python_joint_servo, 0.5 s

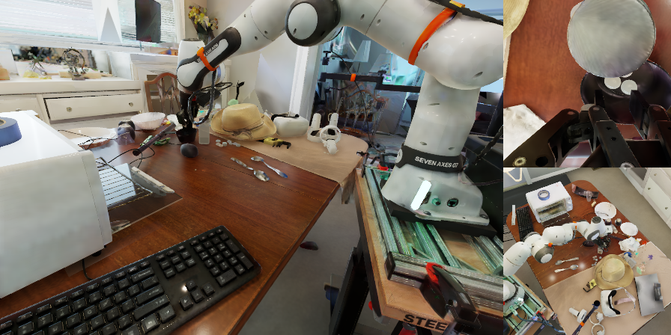R joints -9 63 -10 -61 0 138 -12, 798 -239 60, 20 -19 -96, 4 98 -19, 31. Camera 248 651 356, 25 -87 -42, -95 -31 8
arm.servo_j([-0.160, 1.103, -0.167, -1.062, 0.007, 2.413, -0.203])
arm.gripper.move(0.031)

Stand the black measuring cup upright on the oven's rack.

arm.servo_j([-0.149, 1.029, -0.131, -1.118, -0.100, 2.328, -0.471])
